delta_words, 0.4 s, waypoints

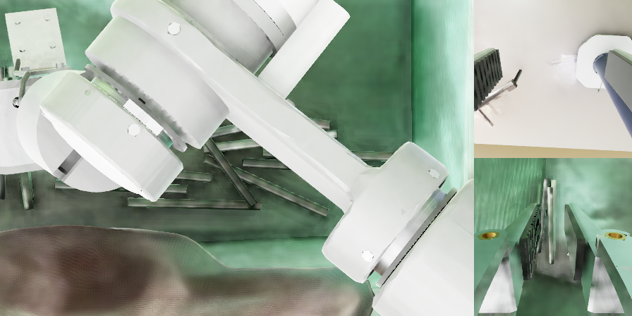R -173 803 16, -30 95 5, 95 29 14, 18. L -508 721 -68, -3 100 -8, 100 4 2, 74. Camera 870, -5 100 -2, 100 5 0

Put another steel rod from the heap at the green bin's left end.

R right 74 down 24 near 13 tipaway 1 ccw 22 tipright 14 open 1 L left 2 near 1 tipaway 0
